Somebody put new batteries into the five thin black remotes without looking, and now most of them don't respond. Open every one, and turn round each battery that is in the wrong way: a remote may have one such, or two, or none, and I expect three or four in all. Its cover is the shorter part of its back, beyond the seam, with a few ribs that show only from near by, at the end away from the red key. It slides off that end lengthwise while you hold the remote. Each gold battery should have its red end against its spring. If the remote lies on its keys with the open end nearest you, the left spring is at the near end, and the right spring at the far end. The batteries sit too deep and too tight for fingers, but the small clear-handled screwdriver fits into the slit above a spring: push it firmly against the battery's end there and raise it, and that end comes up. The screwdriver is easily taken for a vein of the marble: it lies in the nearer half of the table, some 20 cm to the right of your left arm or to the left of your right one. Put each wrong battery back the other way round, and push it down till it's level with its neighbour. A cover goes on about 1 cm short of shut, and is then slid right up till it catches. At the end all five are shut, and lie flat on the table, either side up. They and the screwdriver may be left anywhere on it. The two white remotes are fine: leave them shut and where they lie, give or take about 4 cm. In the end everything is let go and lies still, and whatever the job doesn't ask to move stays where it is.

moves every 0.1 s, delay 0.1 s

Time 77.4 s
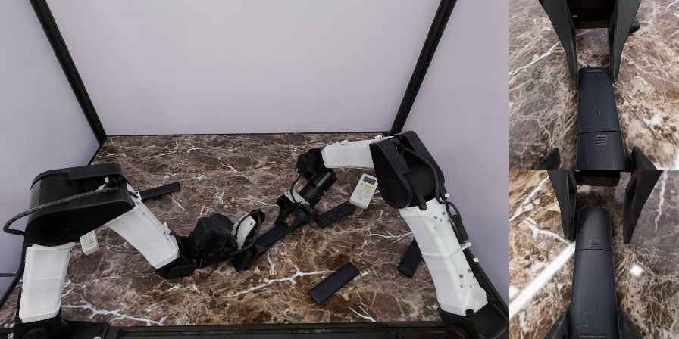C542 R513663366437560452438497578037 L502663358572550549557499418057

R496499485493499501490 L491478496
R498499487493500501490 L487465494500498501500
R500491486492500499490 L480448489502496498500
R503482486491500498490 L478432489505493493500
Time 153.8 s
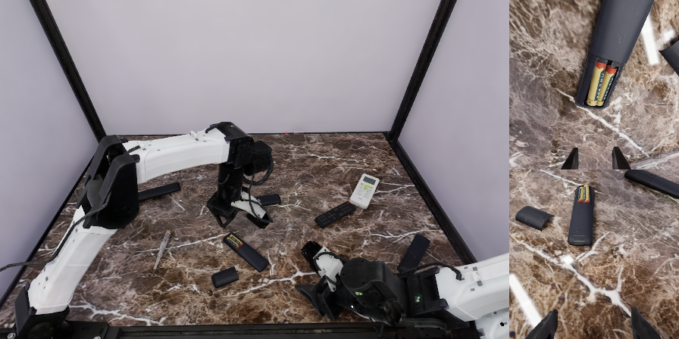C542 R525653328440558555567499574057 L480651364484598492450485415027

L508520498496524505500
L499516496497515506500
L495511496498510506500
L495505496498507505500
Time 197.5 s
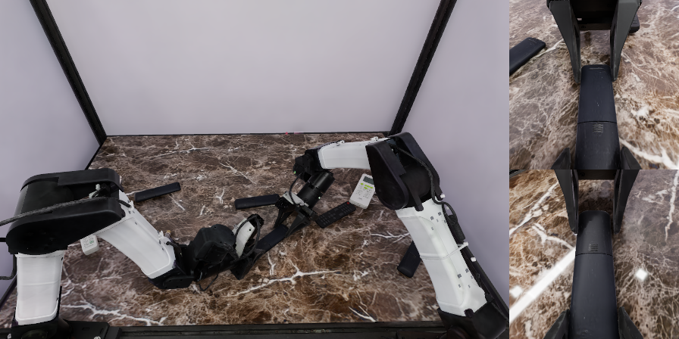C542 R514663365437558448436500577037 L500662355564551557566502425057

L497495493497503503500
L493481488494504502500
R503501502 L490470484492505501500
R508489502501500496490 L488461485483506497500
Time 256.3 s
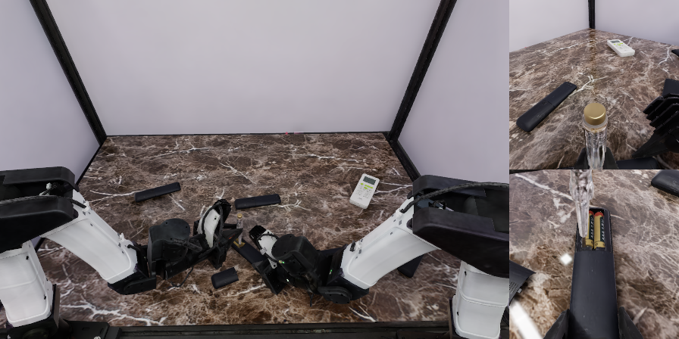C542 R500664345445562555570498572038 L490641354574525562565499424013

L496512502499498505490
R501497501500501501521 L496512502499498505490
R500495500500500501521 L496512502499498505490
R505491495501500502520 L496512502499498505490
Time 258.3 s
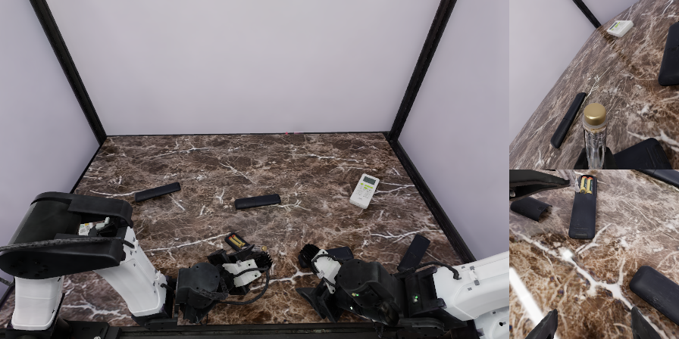C542 R526655328443561554567497574057 L499648344560518578548570447013

R498492504502502504500 L500507502506497507490
R497493503502501504500 L496500506497496497490
R497494502501501503500 L493494509491495490490
R498495501 L490490512486495484490
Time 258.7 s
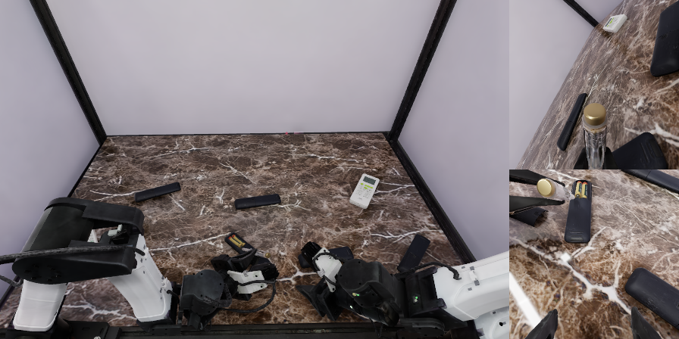C542 R526654329443559557569498572057 L499650343560518578543575450013

R498497500 L489487512482495479490
R498497500 L488485515480495476490
R498499499 L488485516480494475490
R499499500 L489484516480495474490
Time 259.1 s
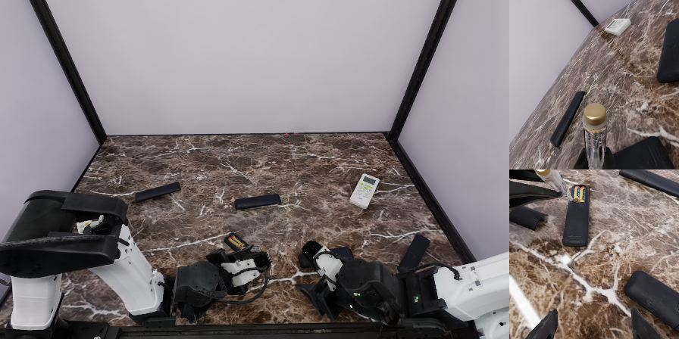C542 R526653329443559557569498572057 L497646345562521575552560440013

L490481516481495474490
L492478514482495475490
L494476513484496476490
L496475511486496478490
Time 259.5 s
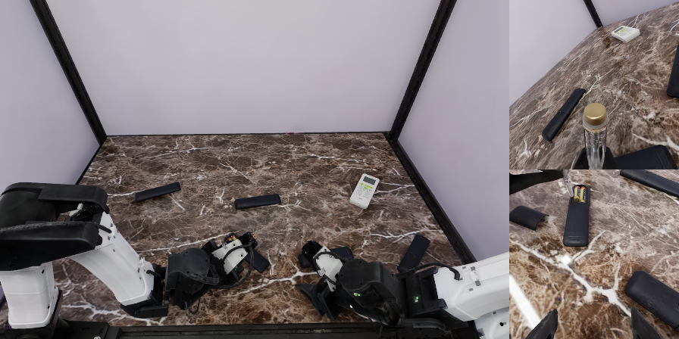C542 R526653329442559557569498572057 L494644348564523574562541434013

L498473509490497480490
L500472507492497482490
L501470507494497483490
L502467507495497484490
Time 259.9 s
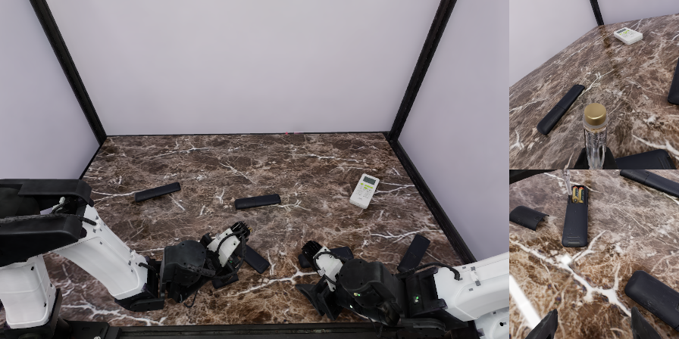C542 R526653329442559557569498572057 L493643349564525572565531431013

L502465508496497483490
L502463508497497483490
L502463509499496483490
L503463509500496483490
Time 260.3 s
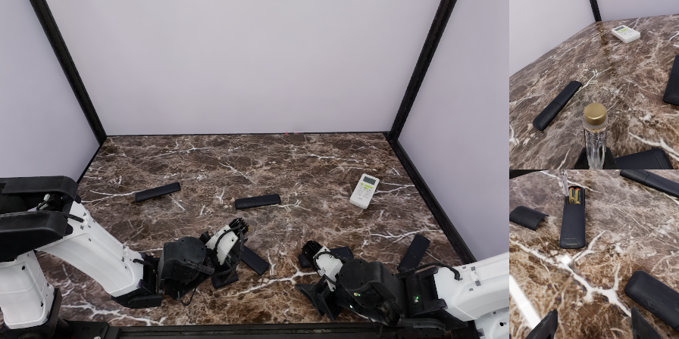C542 R526653329442559557569498572057 L492642348565529570565526429013

L503463510502496483490
L504463510502496483490
L504463510502496483490
L504463510502496484490
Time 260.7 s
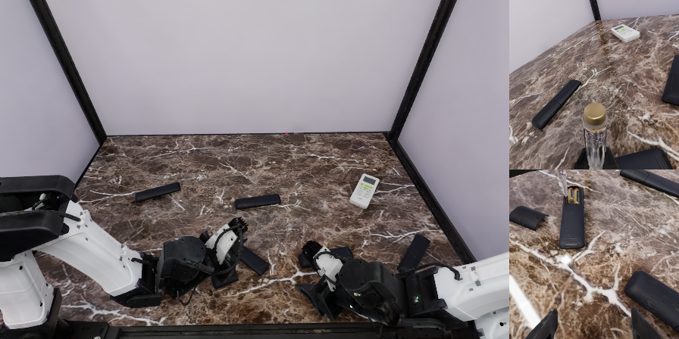C542 R526653329442559557569498572057 L492642349565529570566525429013

L504464509503496484490
L504466508504497486490
L505472506504498488490
L505478504503498490490
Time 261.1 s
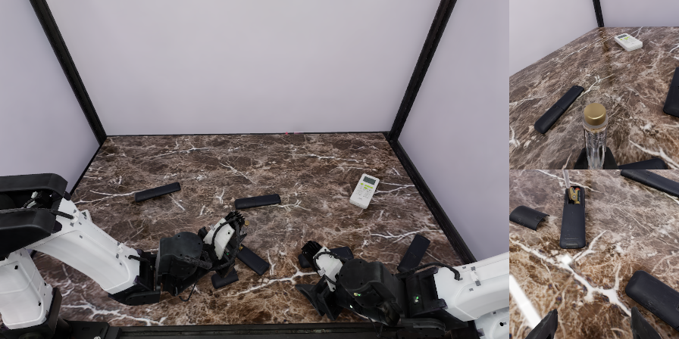C542 R526653329442559557569498572057 L492638350566525571568520430013

L504482503503499492490
L504485502502499494490
L503489502502499496490
L502494502
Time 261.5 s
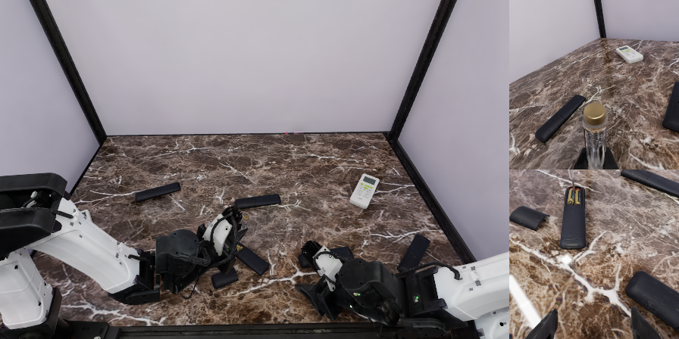C542 R526653329442559557569499572057 L493634350566519572570517431013

L502497501
hold
hold
L500503499
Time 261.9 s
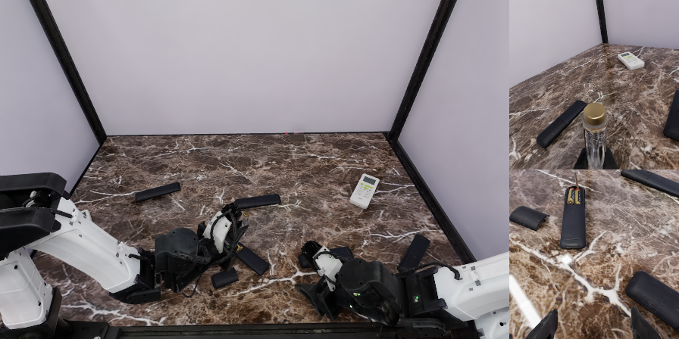C542 R526653329442559557569498572057 L493633351566517573571516432013

L500503499
L500503499
L500503499
L500503499
L500503499
L500503499
L500503499
L500503499
L498506499498500505490
L497510499496500508490
L493510499493500513490
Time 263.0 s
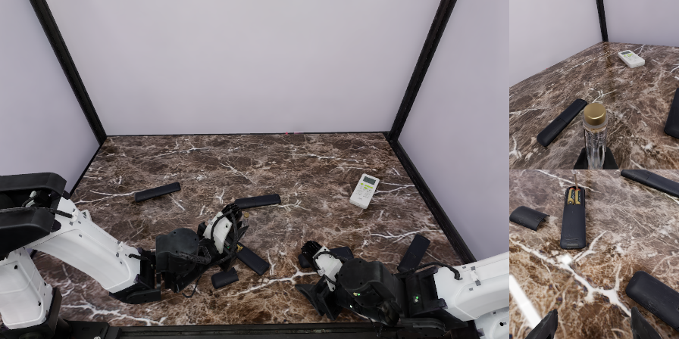C542 R526653329442559557569498572057 L493635351565521573570519431013

L490508498490499515490
L487504498486498516490
L484505499482496517490
L480510500478495519490
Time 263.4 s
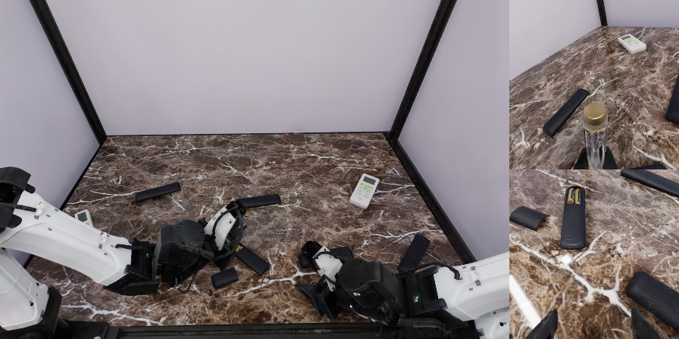C542 R526653329442559557569499572057 L491631351561533572569522431013

L476516500475493521490
L472521499471492522490
L468524497468490523490
L462526496463487523490
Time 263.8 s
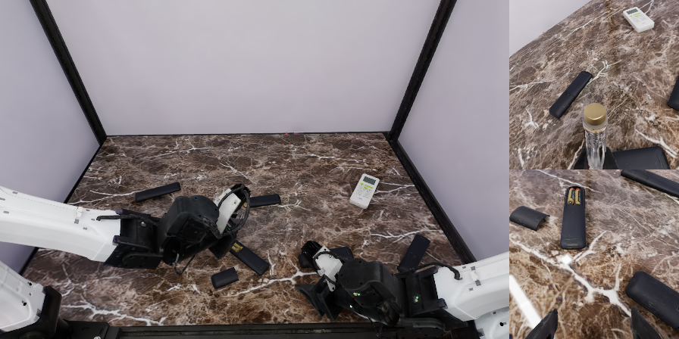C542 R526653329442559557569499572057 L488630353551556566570518431013

L457527494459485524490
L451532494453481524490
L446539493448478525490
L438545492445474524490
